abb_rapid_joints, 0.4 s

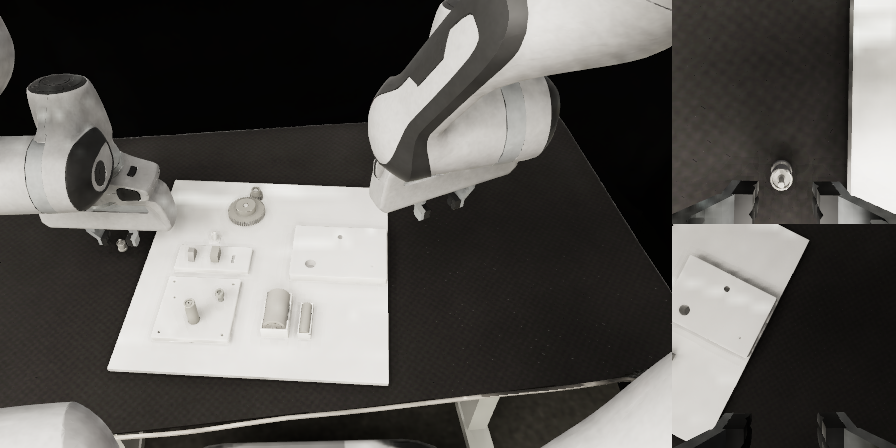R joints 14 -1 -4 -150 0 149 34, 428 -179 171, 0 0 -100, 34 -94 0, 38. L joints 14 32 -8 -128 11 159 50, 527 298 32, -2 -1 -100, -12 -99 1, 31. Camera -122 3 726, 69 -5 -73, -7 -100 0
T_ROB_R: MoveAbsJ [13.8,-0.6,-4.2,-149.9,0.4,149.2,34.2], vmax, fine, tool0;
T_ROB_R: g_MoveTo 38.0;
T_ROB_L: MoveAbsJ [14.5,32.4,-7.8,-128.1,10.6,158.8,50.0], vmax, fine, tool0;
T_ROB_L: g_MoveTo 30.6;

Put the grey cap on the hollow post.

T_ROB_R: g_MoveTo 40.4;
T_ROB_L: MoveAbsJ [13.5,34.3,-6.7,-127.2,11.4,161.0,49.3], vmax, fine, tool0;
T_ROB_L: g_MoveTo 31.7;
